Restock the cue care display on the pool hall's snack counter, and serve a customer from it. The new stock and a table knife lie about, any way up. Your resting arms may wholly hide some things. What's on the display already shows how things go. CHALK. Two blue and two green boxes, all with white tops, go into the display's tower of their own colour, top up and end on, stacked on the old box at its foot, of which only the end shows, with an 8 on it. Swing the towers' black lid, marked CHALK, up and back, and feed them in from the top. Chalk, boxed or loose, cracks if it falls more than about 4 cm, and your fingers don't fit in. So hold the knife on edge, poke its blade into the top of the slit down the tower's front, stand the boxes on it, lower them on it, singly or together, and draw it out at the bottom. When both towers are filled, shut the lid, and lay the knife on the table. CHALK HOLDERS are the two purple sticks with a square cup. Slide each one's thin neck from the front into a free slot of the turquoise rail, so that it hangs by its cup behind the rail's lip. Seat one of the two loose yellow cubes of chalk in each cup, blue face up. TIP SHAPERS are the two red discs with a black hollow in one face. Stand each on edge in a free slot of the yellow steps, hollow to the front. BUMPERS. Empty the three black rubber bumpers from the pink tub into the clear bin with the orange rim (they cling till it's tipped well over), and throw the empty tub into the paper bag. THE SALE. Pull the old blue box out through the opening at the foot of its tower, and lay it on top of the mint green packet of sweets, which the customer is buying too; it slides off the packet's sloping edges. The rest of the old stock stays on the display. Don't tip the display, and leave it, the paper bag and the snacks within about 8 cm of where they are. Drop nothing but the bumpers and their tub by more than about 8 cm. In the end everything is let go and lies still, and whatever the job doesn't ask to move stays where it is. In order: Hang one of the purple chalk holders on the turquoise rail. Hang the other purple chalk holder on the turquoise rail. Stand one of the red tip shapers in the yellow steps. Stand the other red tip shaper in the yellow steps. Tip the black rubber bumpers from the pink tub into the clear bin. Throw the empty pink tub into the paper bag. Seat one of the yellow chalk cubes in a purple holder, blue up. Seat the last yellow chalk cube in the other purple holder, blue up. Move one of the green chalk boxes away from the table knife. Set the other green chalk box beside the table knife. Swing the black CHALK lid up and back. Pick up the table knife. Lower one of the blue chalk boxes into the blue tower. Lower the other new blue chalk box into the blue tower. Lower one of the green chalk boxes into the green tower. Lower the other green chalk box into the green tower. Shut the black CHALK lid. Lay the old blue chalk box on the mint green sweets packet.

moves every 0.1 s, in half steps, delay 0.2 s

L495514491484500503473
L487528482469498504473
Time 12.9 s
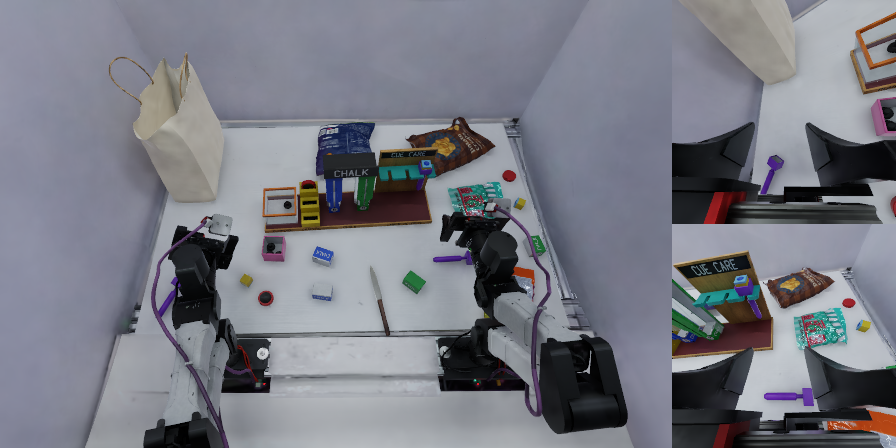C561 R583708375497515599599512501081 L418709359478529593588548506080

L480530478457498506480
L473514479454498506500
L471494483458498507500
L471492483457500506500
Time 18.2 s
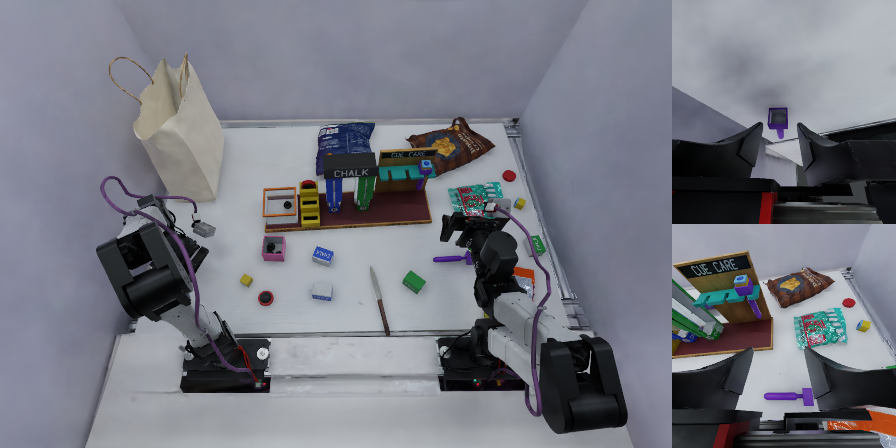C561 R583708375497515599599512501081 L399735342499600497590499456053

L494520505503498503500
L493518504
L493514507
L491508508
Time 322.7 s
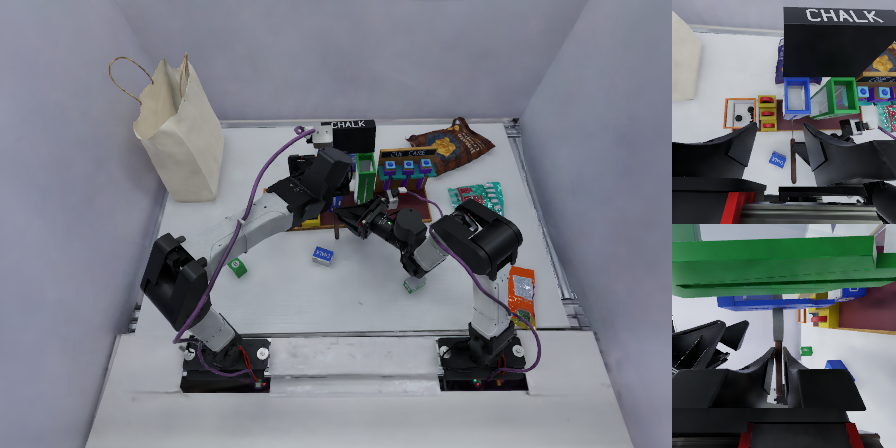C561 R503709379424503565501600496012 L491687386499550586600492505072

R501492501 L464452462530496479500
R501492501 L468452458533500476500
R501494501 L474452459535502477500
R501496501 L475452466534502478500
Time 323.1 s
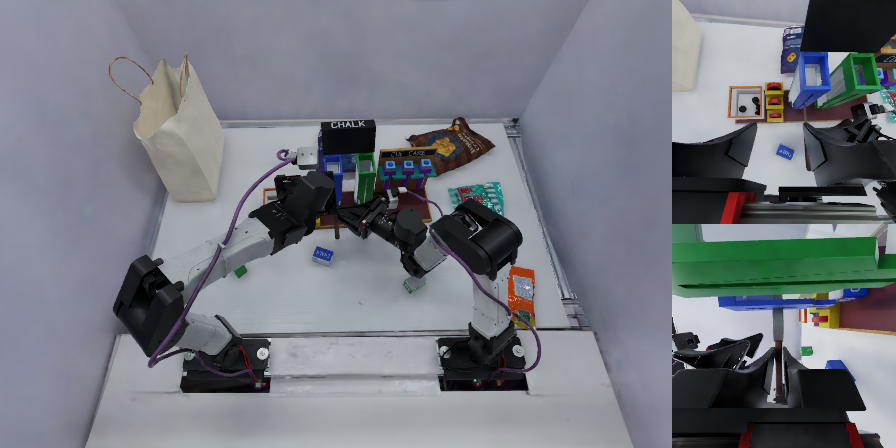C561 R503708379423502564500600497012 L486693377503549587599490503072

L485456465537506478500
L492458467541508477500
L494454478538504480500
L502456485538506480500
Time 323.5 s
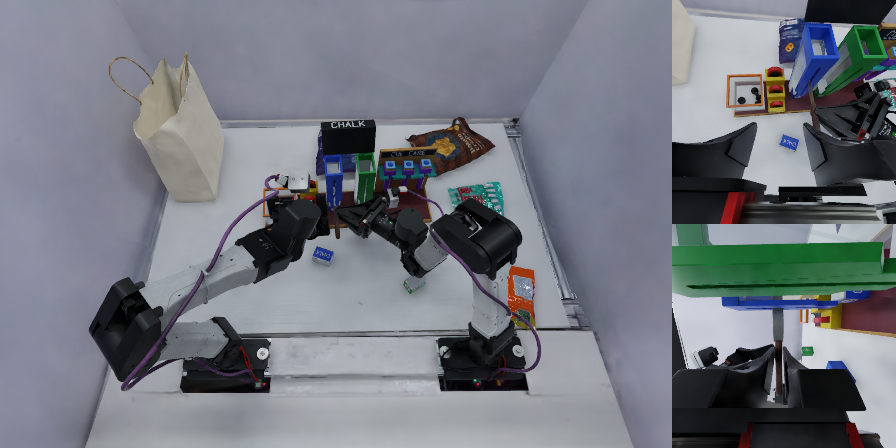C561 R503708379423501564500600498012 L483700367511544589599487495072

L512454492541508477500
L516478488536512484500
L522490489532514488500
L527474500529512485500
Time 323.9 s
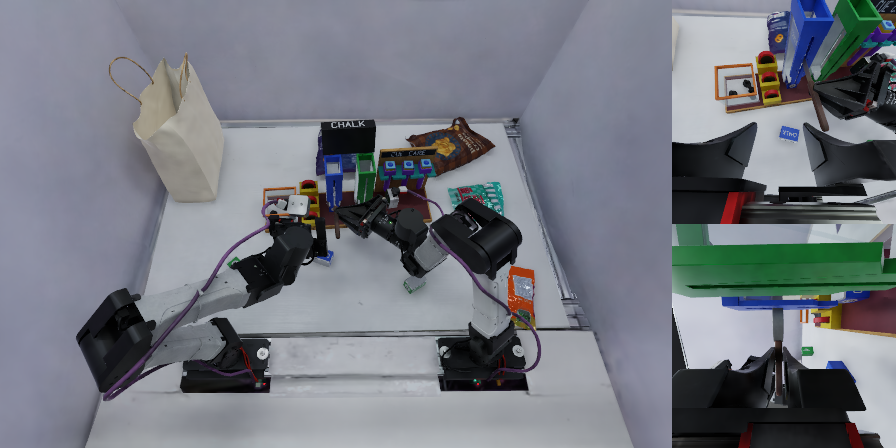C561 R503708379423501564500600498012 L484707361519539590598487485072

L532482503526512487500
L532494503522514491500
L532494503520514493500
L529494506517512493500
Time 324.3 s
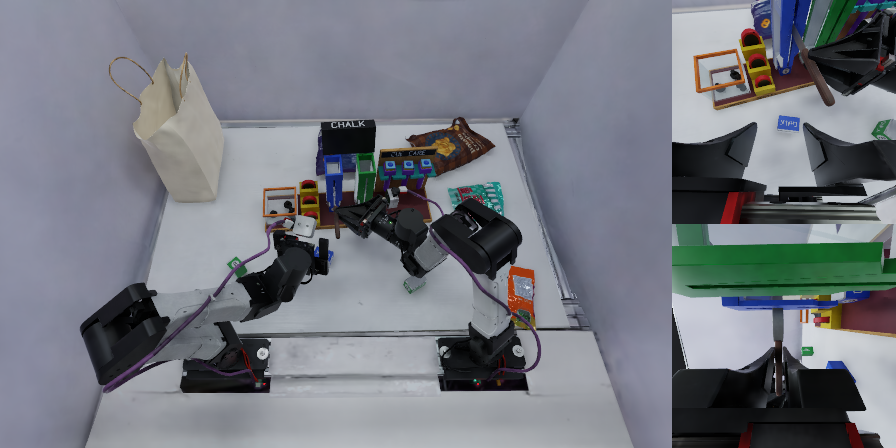C561 R503708379423501564500600498012 L487718356528537588596492473072

L529480512518508490500
L529474517519506488500
L524460521519502486500
L518458524518498487500
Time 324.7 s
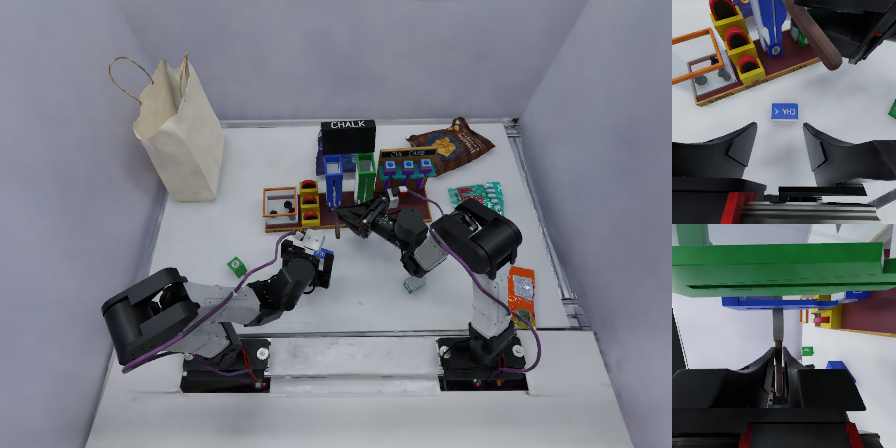C561 R503708379423501564500600498012 L489727353533541585593498464072

L516456524515496487500
L513460523515496490500
L511464522513496491500
L509464522513496491500
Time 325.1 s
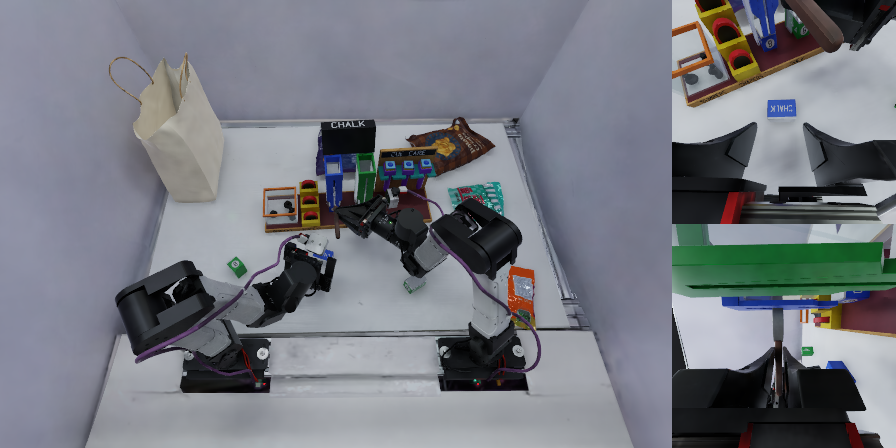C561 R503708379423501564500600498012 L490730353534542584593499462072

L509464522513494491500
L509464522513494491500
L510462523513494491500
L511456525513494488500
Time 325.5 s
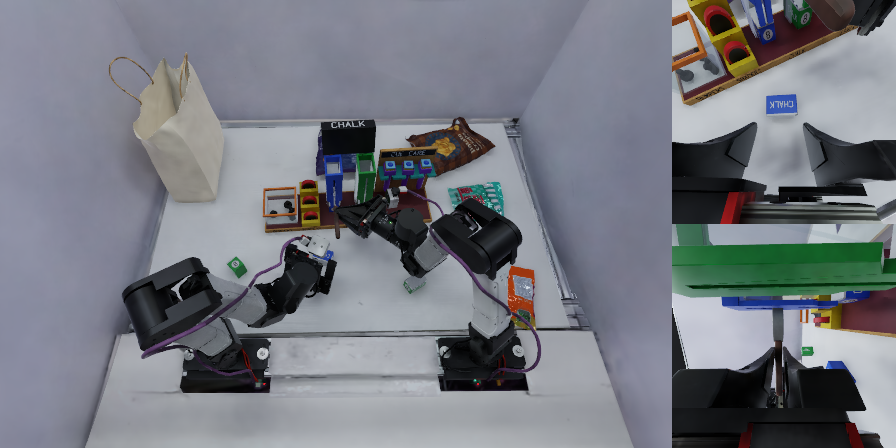C561 R503708379423501564500600498012 L489733352534545583592502461072

L513450526515494487500
L513448526516494485500
L511448528516492485500
L511448528516492485500
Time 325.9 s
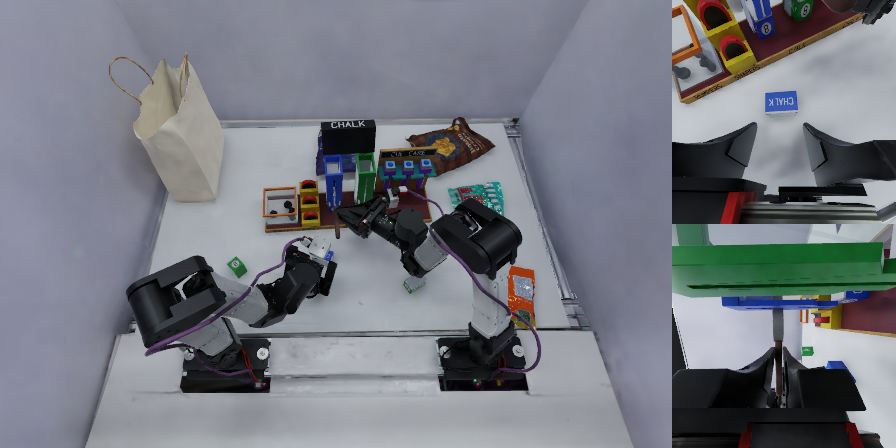C561 R503708379423501564500600498012 L489734352534546582592503460072

L510450526515492487500
L507456523513492488500
L506462519510494491500
L506476513507496493500
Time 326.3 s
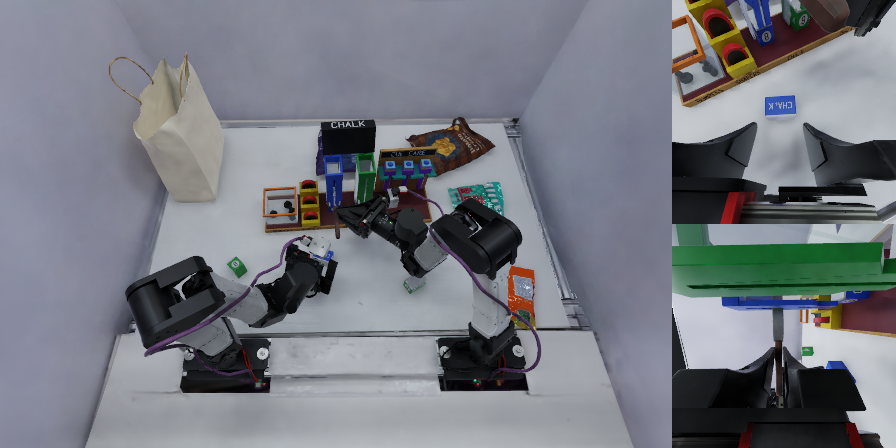C561 R503708379423501564500600498012 L490731353535541584592501461072

L505488509
L504494507
L503500503
hold
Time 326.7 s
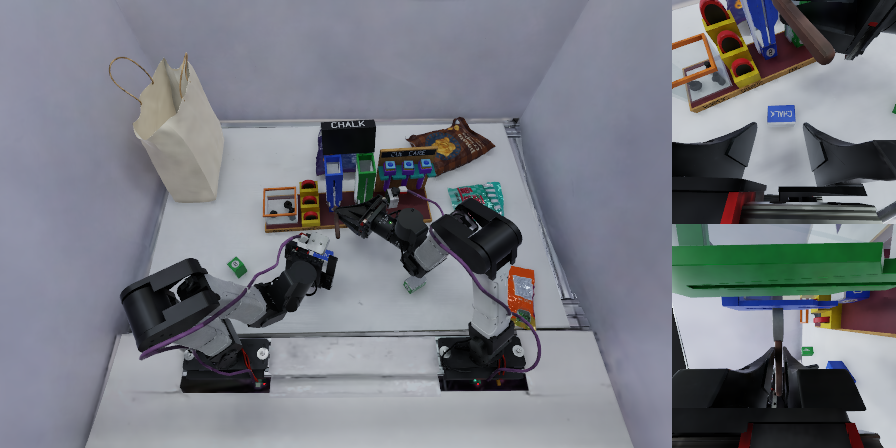C561 R503708379423501564500600498012 L491727354535537586593500463072

L497506500
L497506500
L499506499
L499506499
L499506499
L499506499
L499506499
L499504499
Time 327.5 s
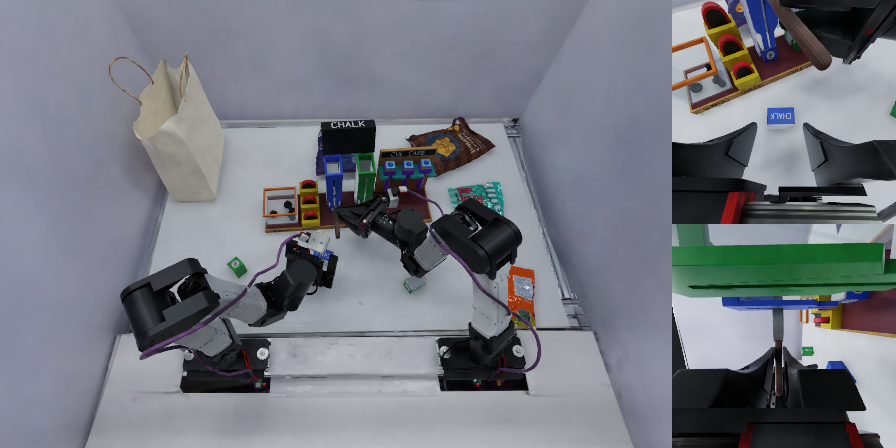C561 R503708379423501564500600498012 L491727355535537586593500463072

hold
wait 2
L509506508502498496500
L519510518503498492500
L521518524503496492500
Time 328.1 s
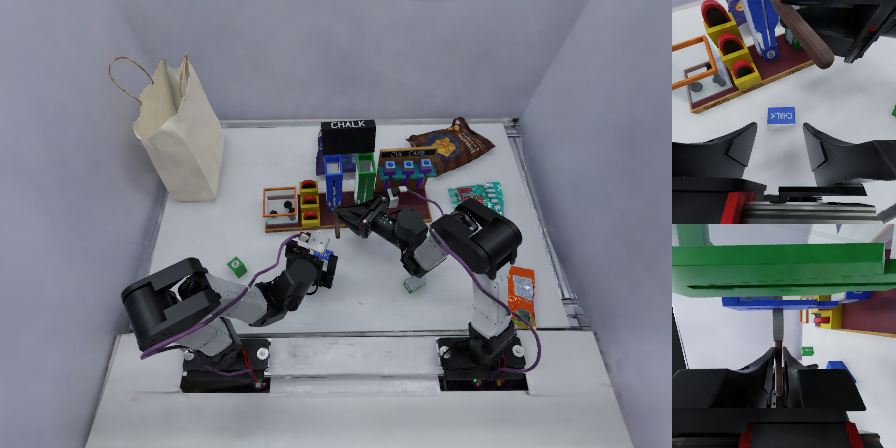C561 R503708379423501564500600498012 L491728355534537586593500463072

L520512525505496490500
L520500522506498489500
L517496519506500489500
L515496516505500490500
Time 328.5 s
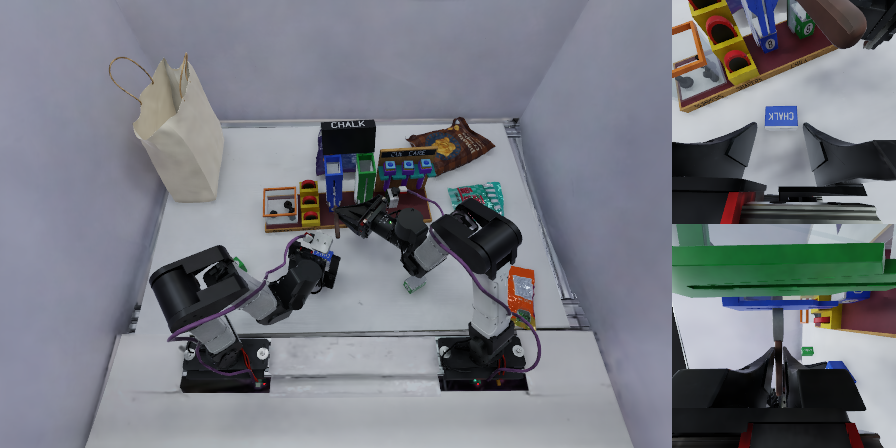C561 R503708379423501564500600498012 L492734357532540586594502465072

L513500512503502492500
L514496509505502493500
L512498508503504495500
L511500506502502496500
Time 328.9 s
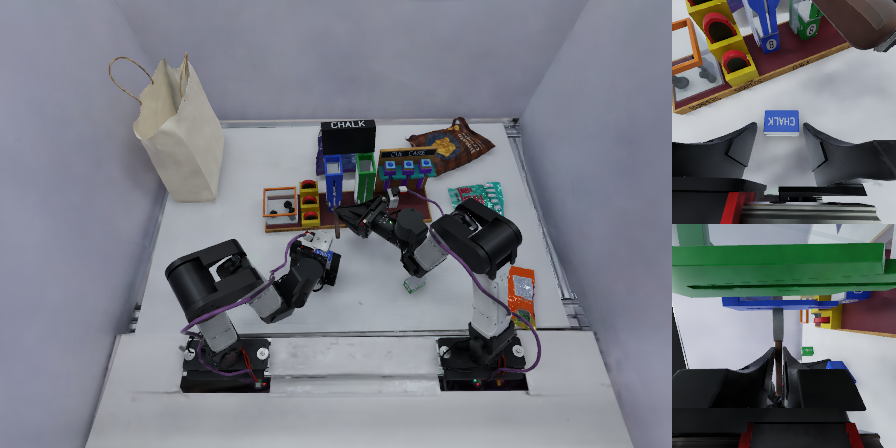C561 R503708379423501564500600498012 L492735359531539587594501466072

L508502506
L508500503
L508496503
L508494503
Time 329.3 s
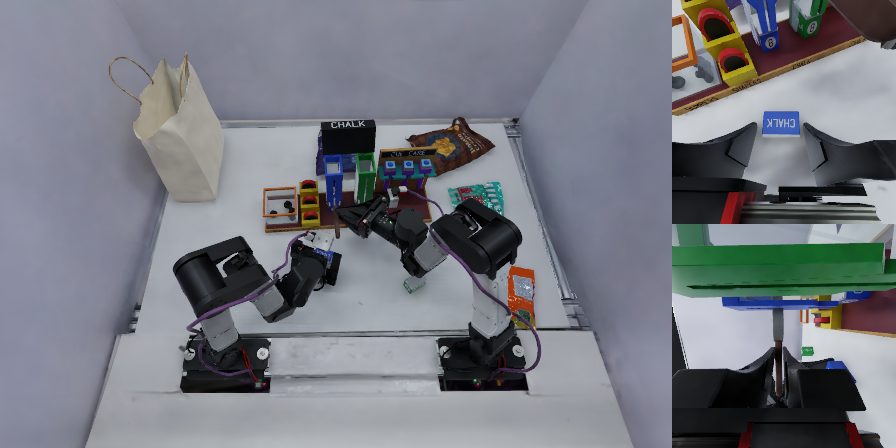C561 R503708379423501564500600498012 L492737360531539587594501466072

L507494502
L508494500
L508494500
L507494499
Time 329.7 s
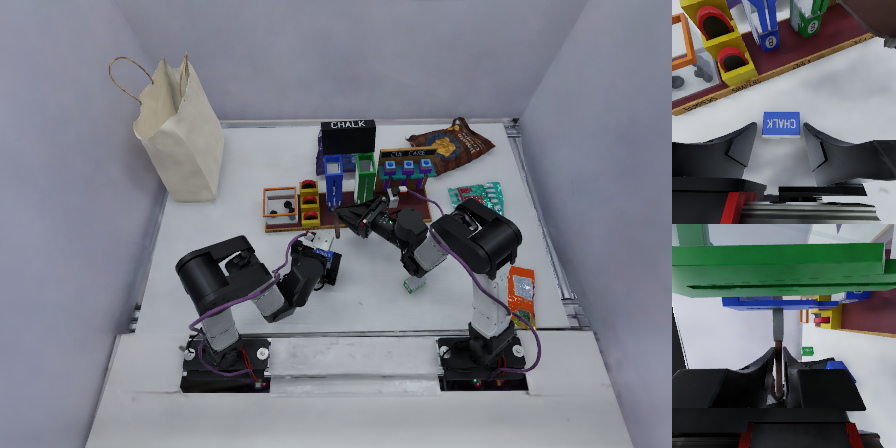C561 R503708379423501564500600498012 L492737360531539587594501466072

L506496500
hold
hold
hold
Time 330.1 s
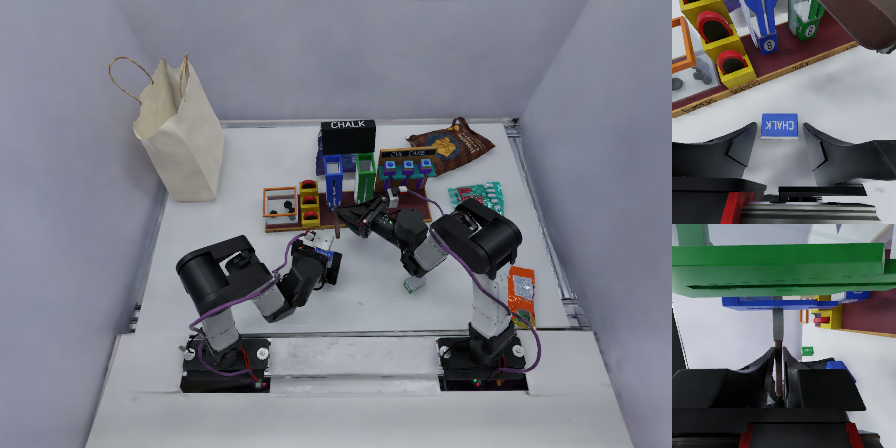C561 R503708379423501564500600498012 L493736360532538587594499465072

hold
L499500499500500503464
L499500499500500503464
L499500499501500501474
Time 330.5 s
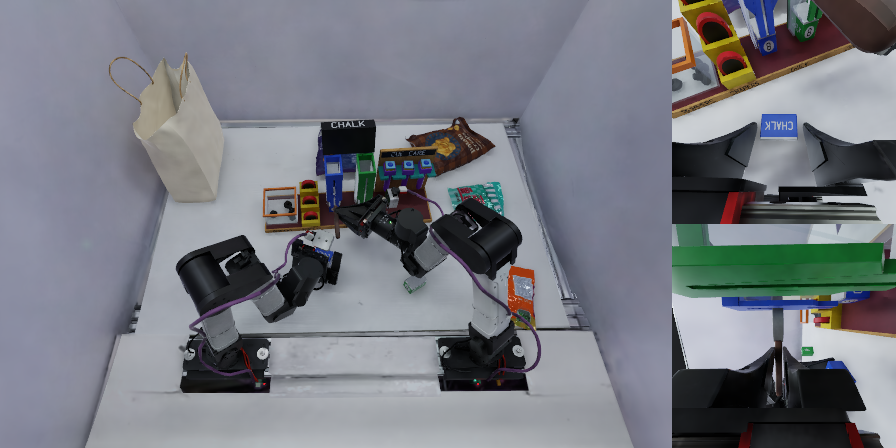C561 R503708379423501564500600498012 L493736360533538587594499465063

L499500499500500500488
L499500499500500500488
L499502499500500500488
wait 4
L501494501
L504486504
L508476506500496497490
L512466511498494494490
L507454507492488485490
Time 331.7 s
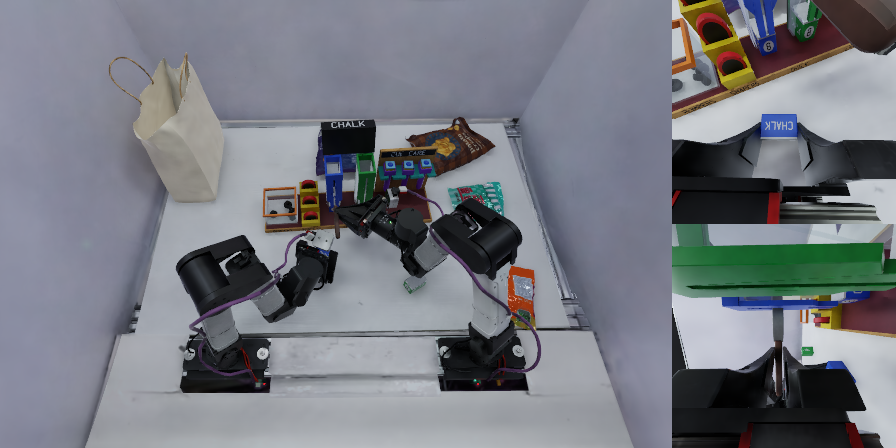C561 R503708379423501564500600498012 L493736360532538587594500465049

L494450502486482478490
L483462493476478470490
L477478489468476467490
L475494490459474466490
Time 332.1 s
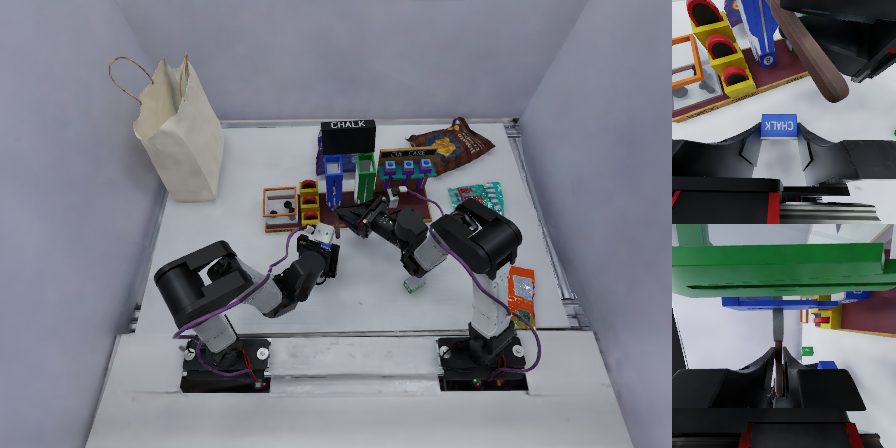C561 R503708379423501564500600498012 L495728361533536587594490468049

L478502487452476465490
L488502487451478463490
L490502485451478463490
L494504484450478464490
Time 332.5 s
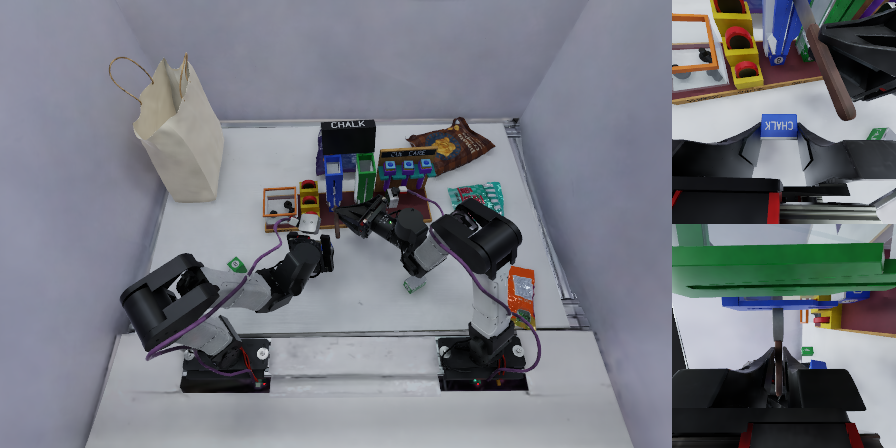C561 R503708379423501564500600498012 L492725361529545584594471483049

L494504484450476464490
L497502487450476464490
L498498486450474464490
L499500487449474467490
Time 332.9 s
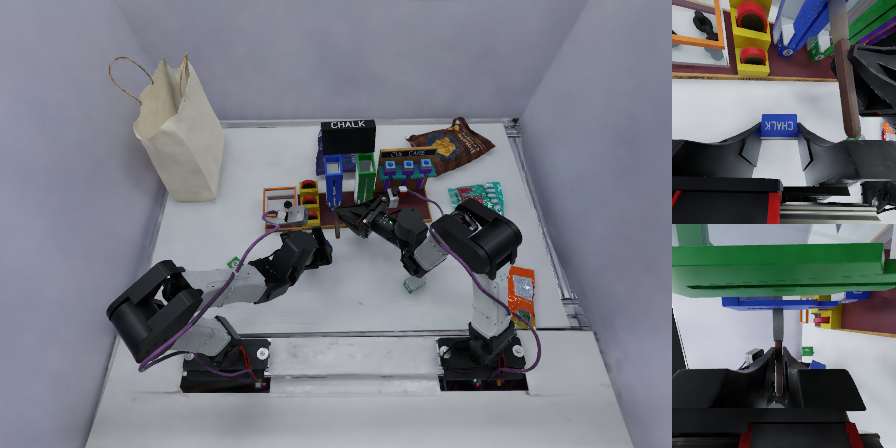C561 R503708379423501564500600498012 L491725360529558577590455500049

L501500486448472469490
L501502486448472471490
L499510484445472474490
L498516483442472477490
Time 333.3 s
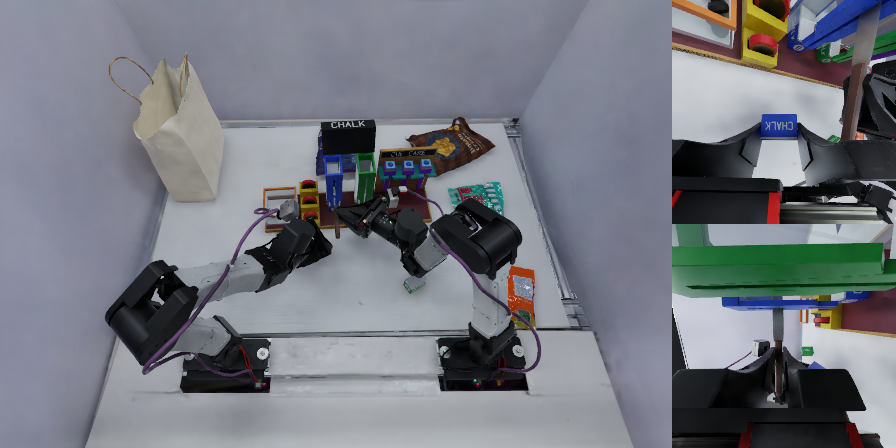C561 R503708379423501564500600498012 L491724361529568567581445521049

L497520481440470478490
L498514480442470477490
L500508479443470478490
L500506479443468478490
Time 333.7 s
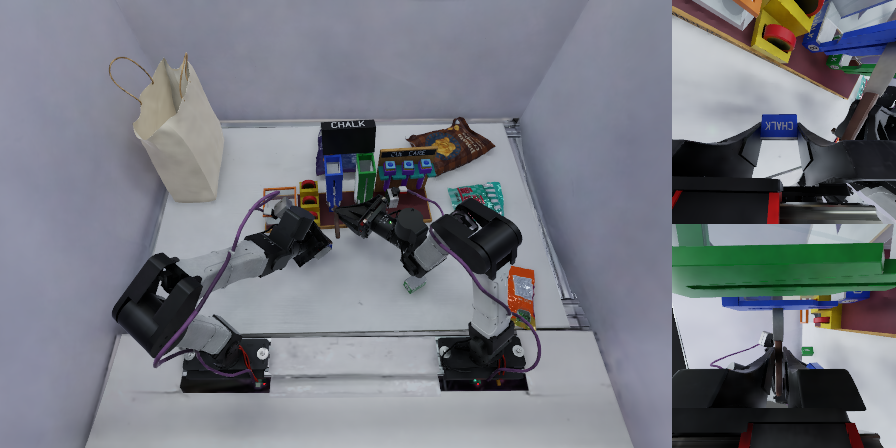C561 R503708379423501564500600498012 L491725361529579554571445543049

L501504480442468480490
L501506480443468481490
L500506479442468482490
L500506476440470484490
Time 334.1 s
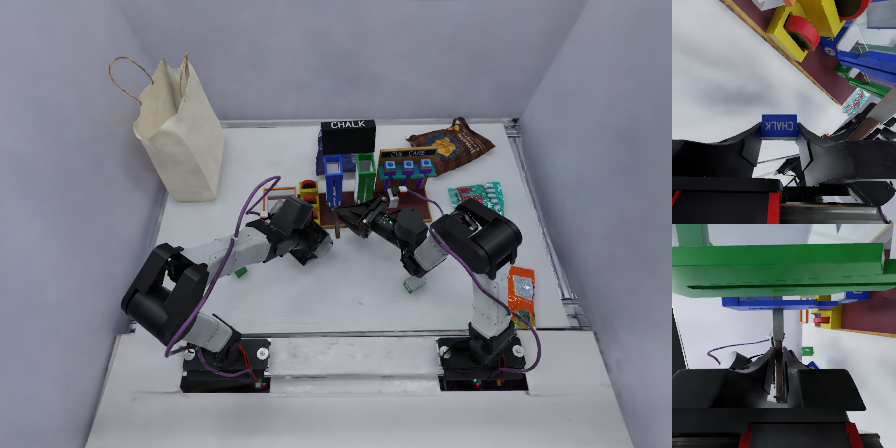C561 R503708379423501564500600498012 L492726361530586542560449561049

L500504476440470484490
L500502476439470485490
L500504473439470485490
L501504475439470485490
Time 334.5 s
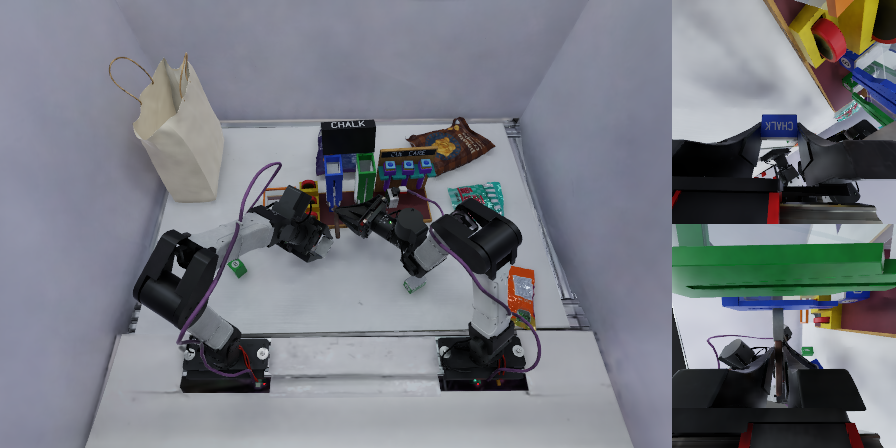C561 R503708379423501564500600498012 L493726362532591525546462580049

L500506476440472487490
L501508480443474487490
L502510485448476487490
L499520484455480489490
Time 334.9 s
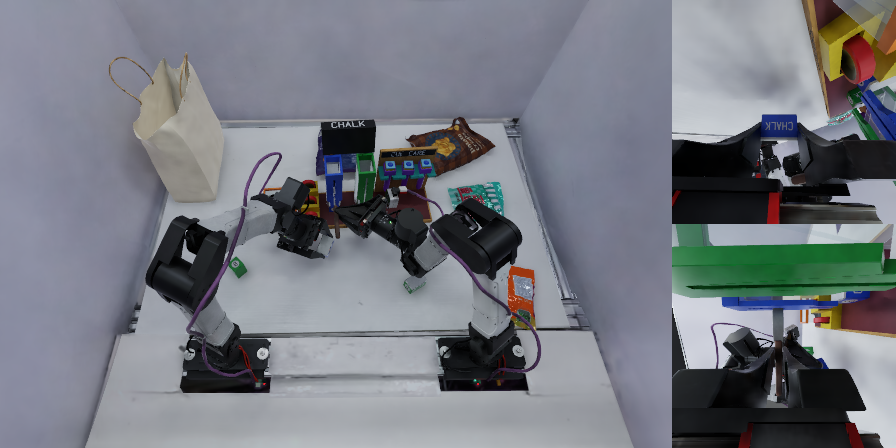C561 R503708379423501564500600498012 L493728362536593509535478591049

L497526484462484491490
L491528478469488498490
L489524475474490501490
L487518474480492502490
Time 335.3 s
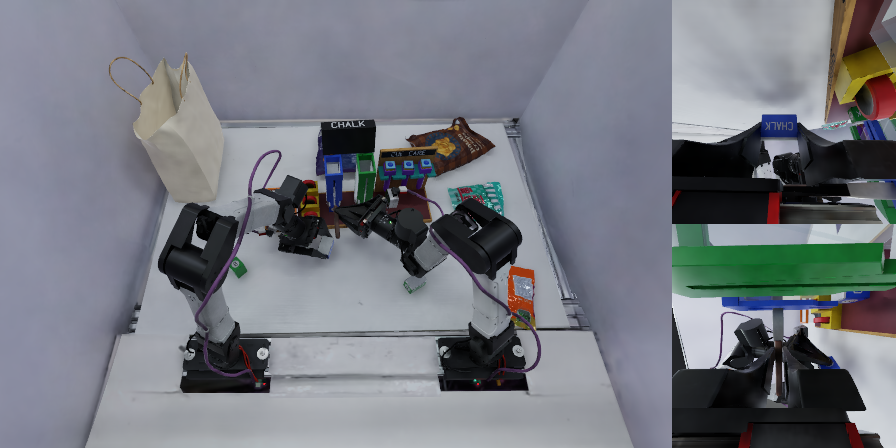C561 R503708379423501564500600498012 L493733362538592498528490595049

L486516472481492503490
L483520469481492503490
L481524466480492504490
L478528463478492506490
L478528463480492507490
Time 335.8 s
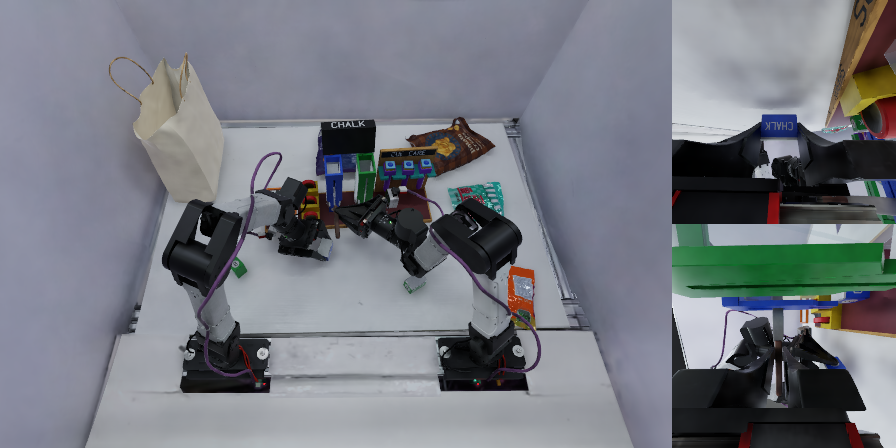C561 R503708379423501564500600498012 L493735362538593497528492596049

L478526466480492507490
L481520469481492506490
L482518471483494505490
L482516473484492506490
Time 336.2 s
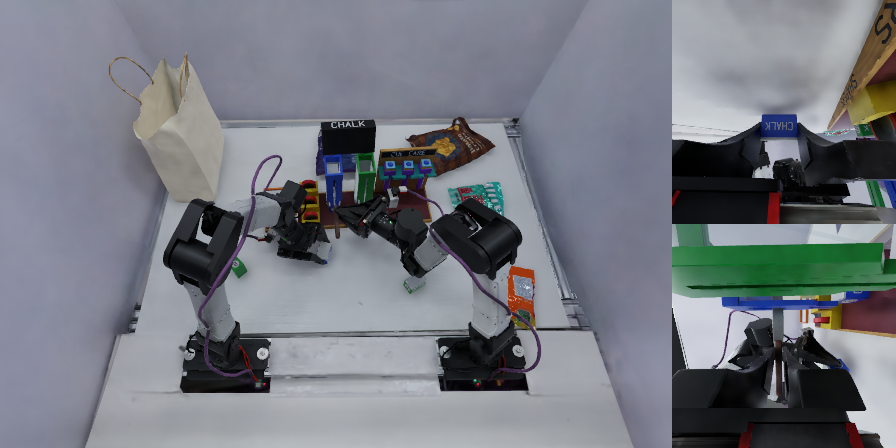C561 R503708379423501564500600498012 L492737361537593495528494596049

L483514472484494506490
L483514472484494506490
L482514473483492505490
L482514473484494506490
L486510478486494505490
L494504484491498502490
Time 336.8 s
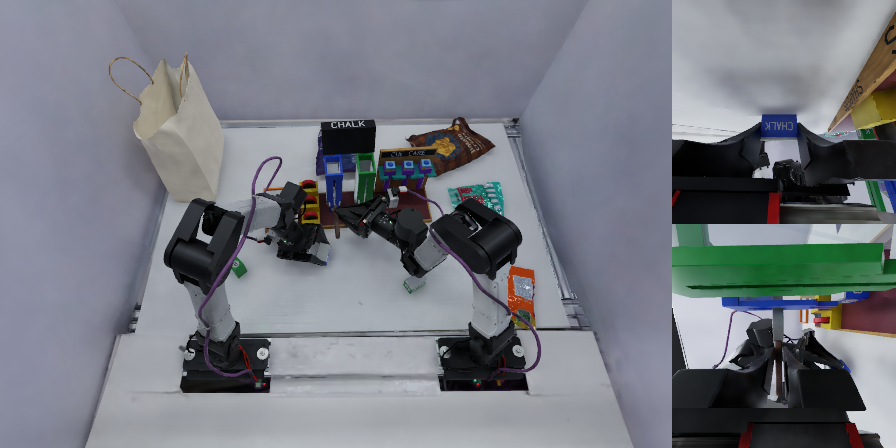C561 R503708379423501564500600498012 L491738359536593493526498596049

L498500491
L500500494
hold
hold
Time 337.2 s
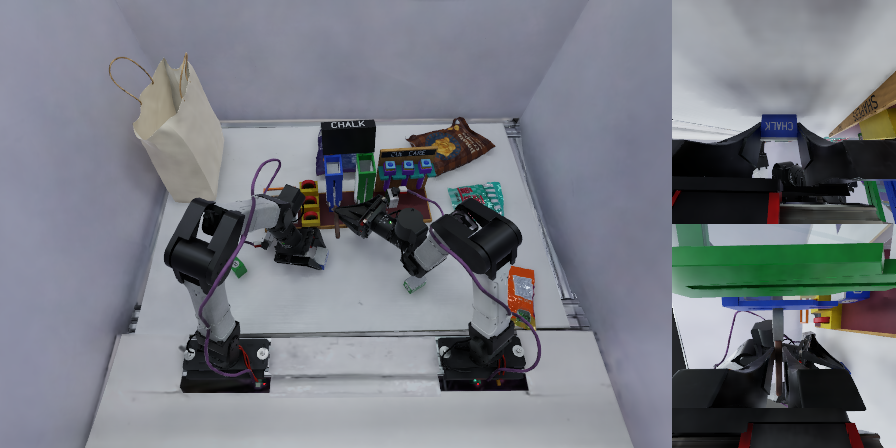C561 R503708379423501564500600498012 L490739357534593490525502597049

hold
L501498499500500497522
L501498499499500499522
L501498499500500500519
L504494504
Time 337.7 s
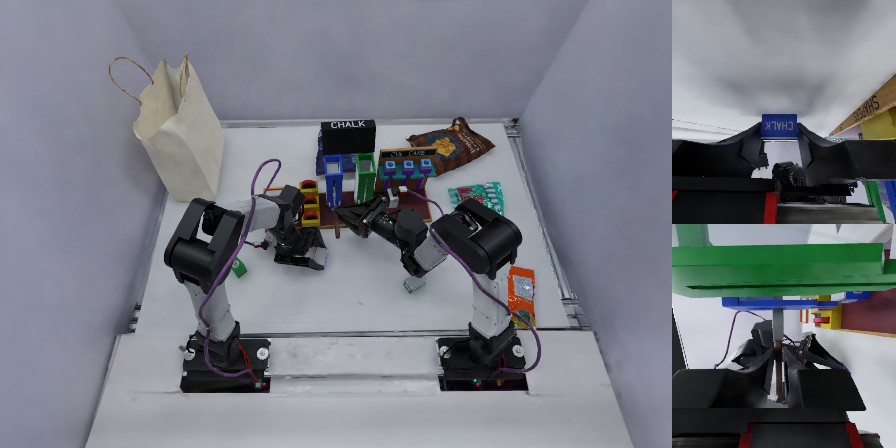C561 R503708379423501564500600498012 L490739357534593489525503597069

L504494504
L504494504
L504494504
L502496506
L504494504
L504496504
L504496504
L502496506
L502496506
L502496506
L504496504
L503496503
hold
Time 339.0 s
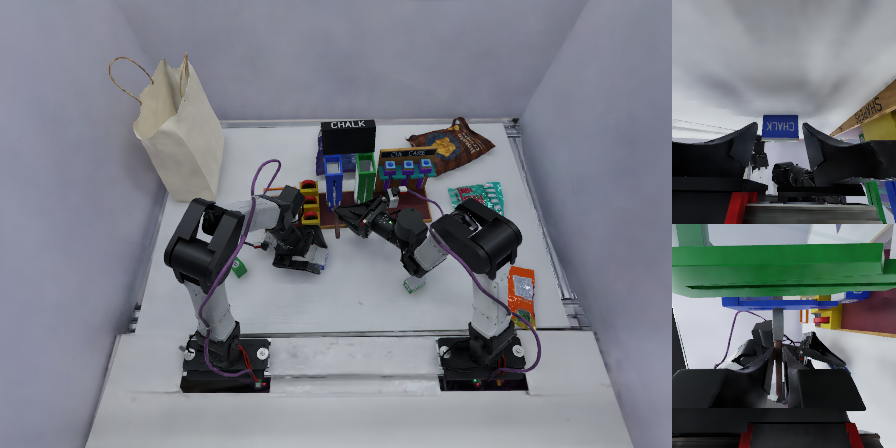C561 R503708379423501564500600498012 L490739357534593489525502597070

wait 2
L498476504
L495452507501502499500
L495430521511506498500
L494416529521510497500
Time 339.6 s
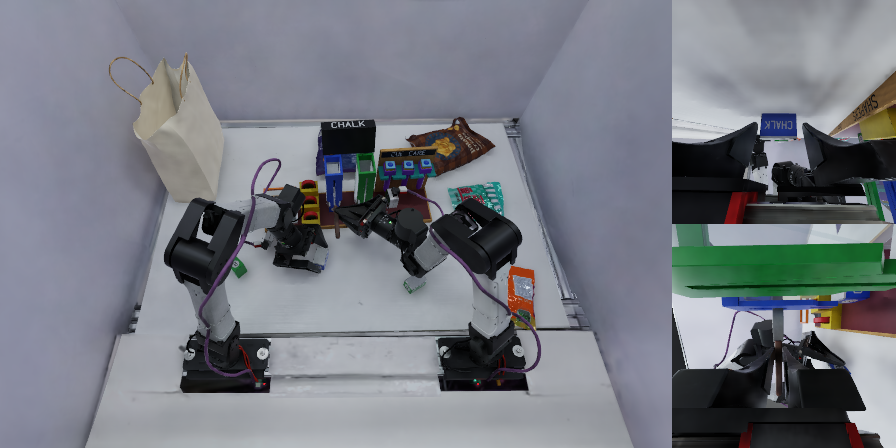C561 R503708379423501564500600498012 L490737358534593489525502597070

L488428519533520500500
L484446506538528506500
L478478487540536515500
L476500479541540519500
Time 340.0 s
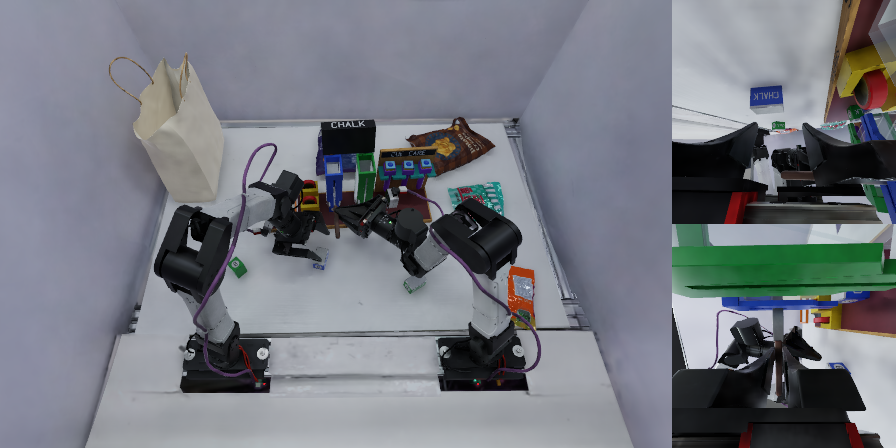C561 R503708379423501564500600498012 L491724362537593499529490595070

L476522470540544524500
L478534472538544525500
L482530486542544527500
L485524498545542524500
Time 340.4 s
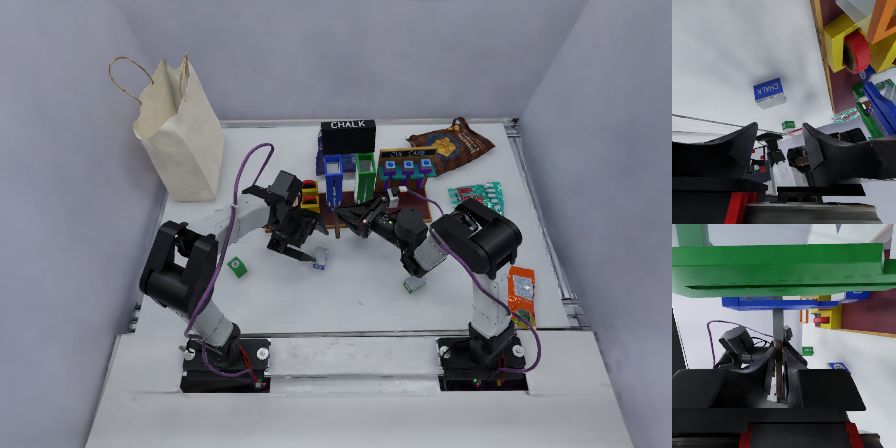C561 R503708379423501564500600498012 L489723358532594508546477586070

L488514505550542523500
L489510512552542523500
L493506517555540523500
L495504521555540523500
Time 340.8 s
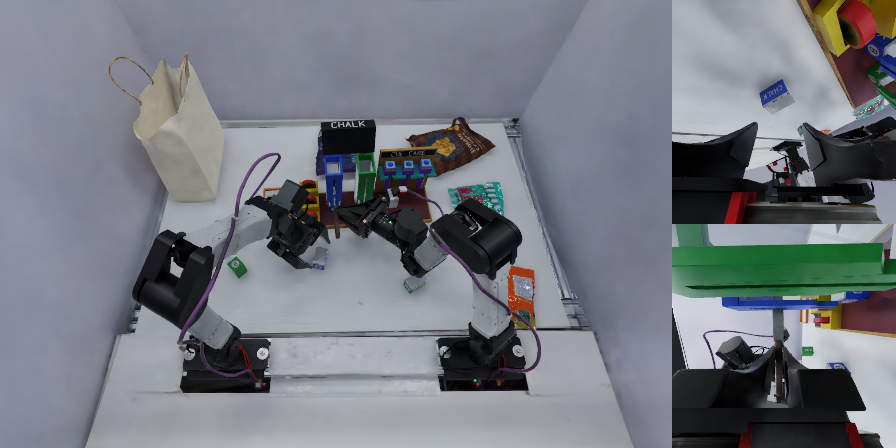C561 R503708379423501564500600498012 L489724356528595517561469573070

L496502522557538525500
L499500525558536523500
L499500525558534523500
L497498527559532525500
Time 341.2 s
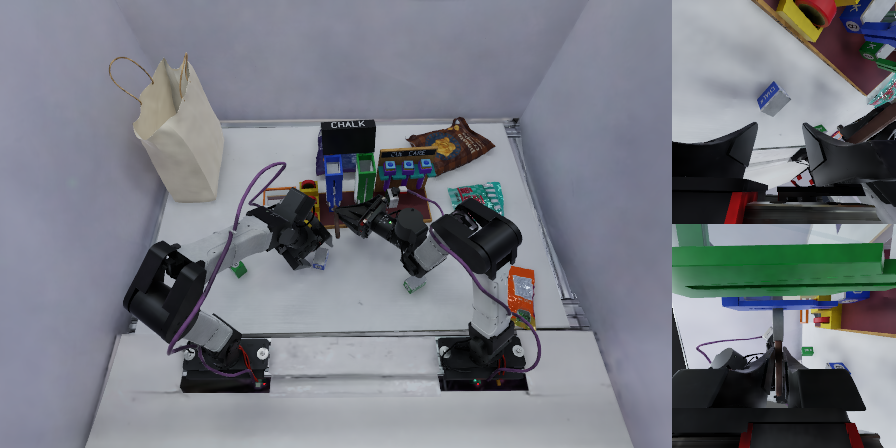C561 R503708379423501564500600498012 L490723355525591534578460549070

L497496530561530526500
L497494532561530526500
L497492532562526528500
L494490532562524528500
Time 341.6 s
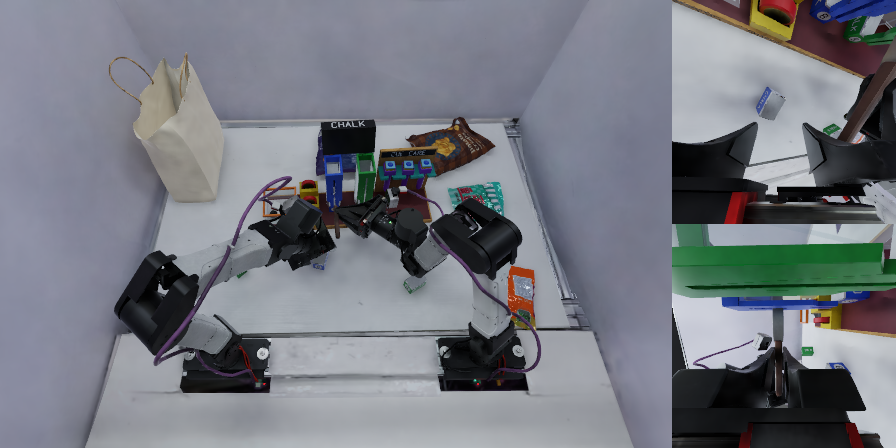C561 R503708379423501564500600498012 L491723355524584549588459526070

L494486529564522526500
L494484529564522526500
L494480529564520526500
L494476527564518526500
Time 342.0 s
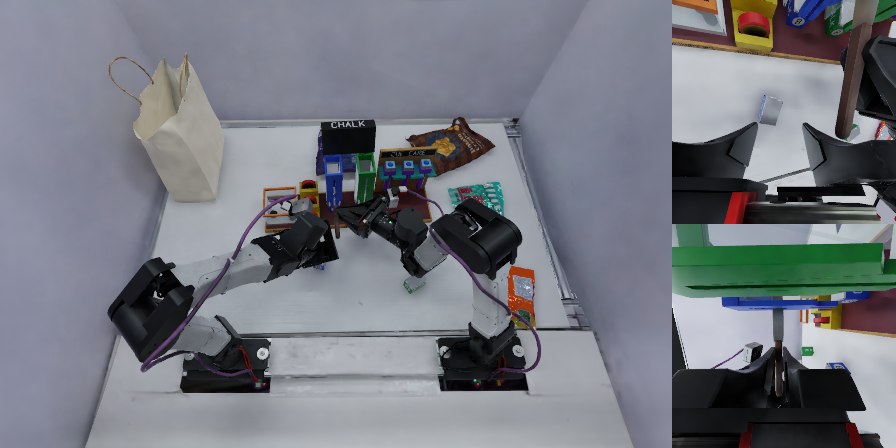C561 R503708379423501564500600498012 L492723355524574563594466504070

L494476524564516526500
L492474521562514525500
L491476516558512523500
L491474514553510520500
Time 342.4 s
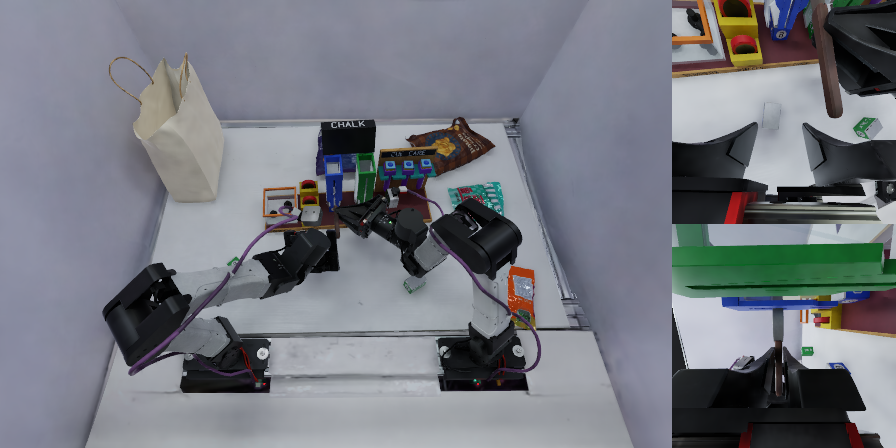C561 R503708379423501564500600498012 L493723355525563573596477487070

L488482511540506518500
L487488509529504514500
L484496509519500512500
L481504506513500512500
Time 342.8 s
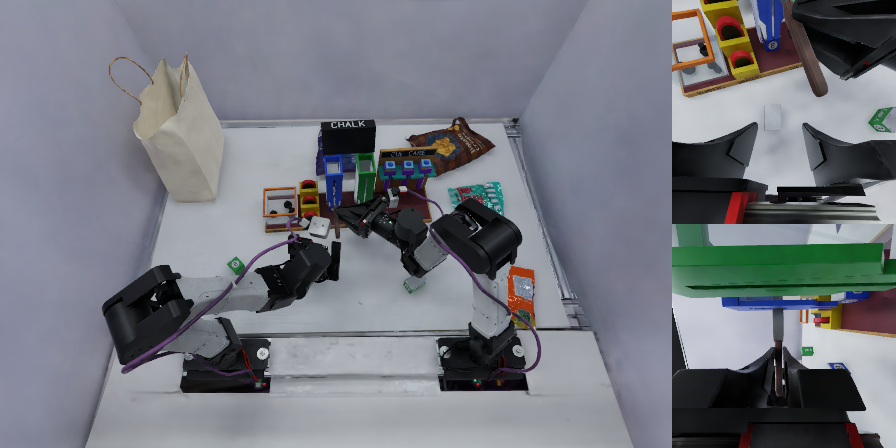C561 R503708379423501564500600498012 L493723354527552581596491474070

L483508502511500512500
L483514499511500512500
L482516498508500512500
L482514500509498510500
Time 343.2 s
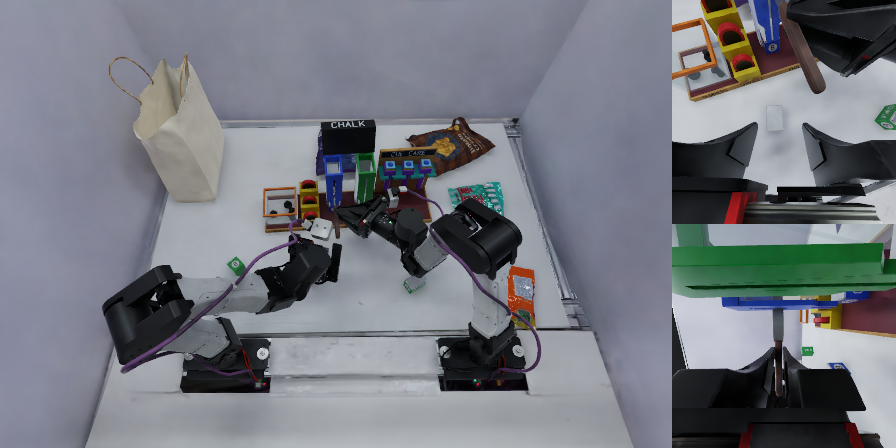C561 R503708379423501564500600498012 L493723354527551581596494471070

L483510505508496509500
L483510505509496508500
L484508506508496506500
L484508506508496506500
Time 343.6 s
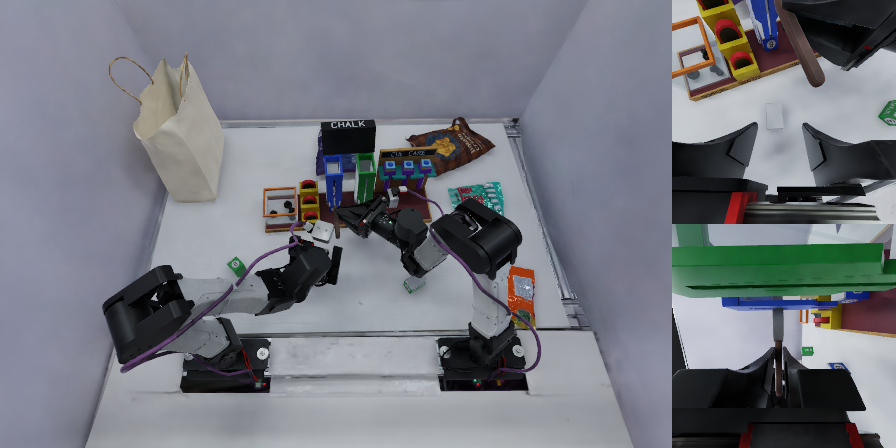C561 R503708379423501564500600498012 L492724353528552581595496470070

L486508505508496506500
L488506505507496505500
L494502505505496503500
L498496504
L500496503
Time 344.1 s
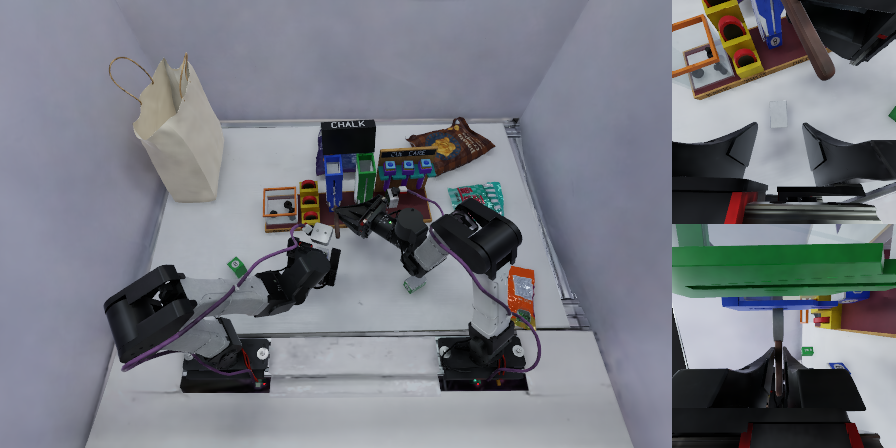C561 R503708379423501564500600498012 L490725353525551582596500471070

hold
hold
hold
hold
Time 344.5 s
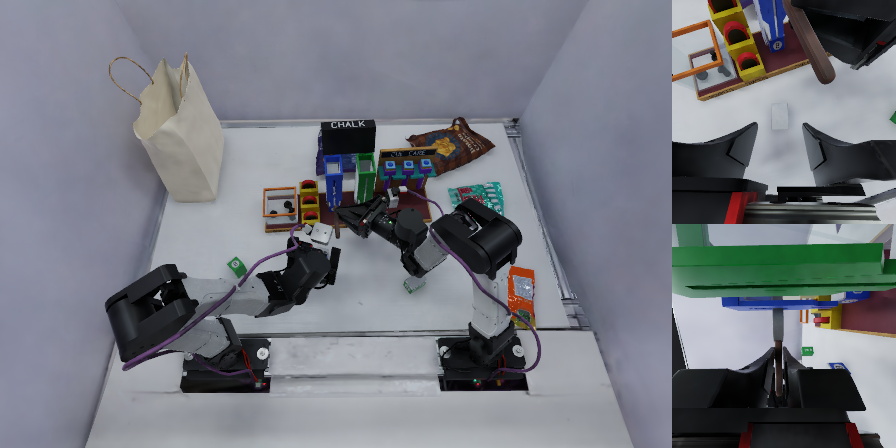C561 R503708379423501564500600498012 L490725354524549584596500472070

L505514512500496497484
L510522523503494495484
L512526529503492492488
L510522526503492492500
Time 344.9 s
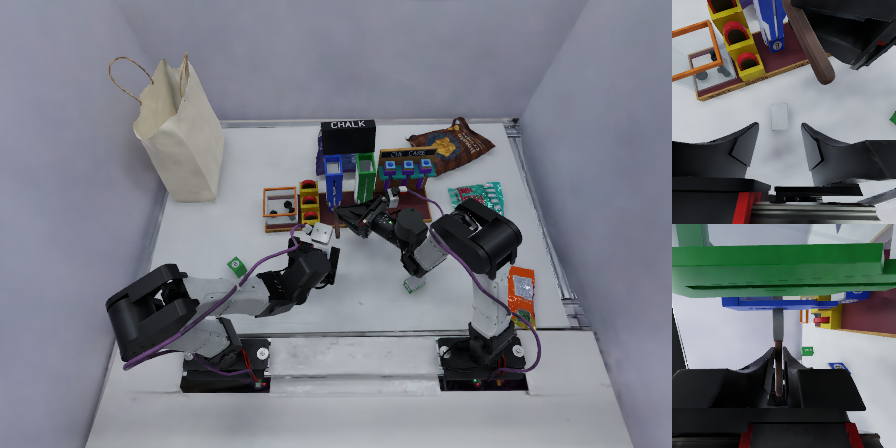C561 R503708379423501564500600498012 L491726354524550583596500472055

L505510527503492492500
L503508524503494495500
L499508520502496496500
L498510515
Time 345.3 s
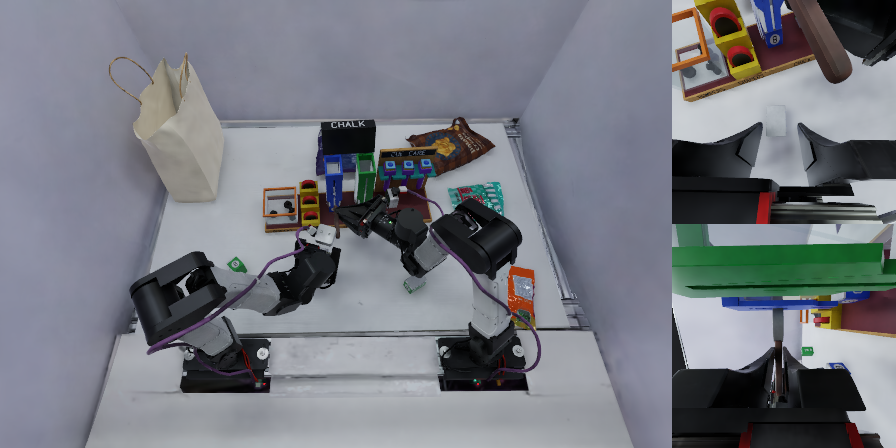C561 R503708379423501564500600498012 L492731356523549584597500474055

L496510514500496497500
L495514512500498500500
L495514510
L495508510
